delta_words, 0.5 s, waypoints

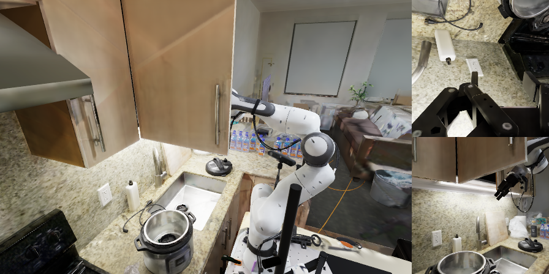R -85 427 936, -63 74 -23, 1 -28 -96, 56. Camera 1081, 0 39 92, 100 0 0

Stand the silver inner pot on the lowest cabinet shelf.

R left 106 down 120 near 69 tipaway 20 ccw 25 tipleft 14 close 1
